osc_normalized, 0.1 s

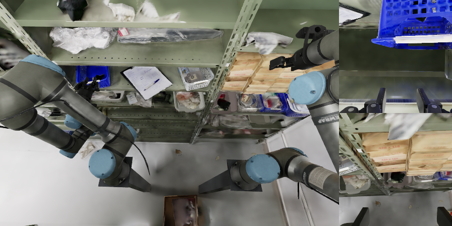R 374 -410 918, 48 1 -88, -2 -100 -2, 88. L 490 537 682, 99 3 -14, -3 100 0, 44. Camera -138 45 1442, 48 2 -88, 3 -100 -1

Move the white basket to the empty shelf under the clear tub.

[0.000, 0.000, 0.000, 0.000, 0.000, 0.000, -1.00, 0.000, 0.000, 0.000, 0.002, 0.000, -0.004, 0.00]
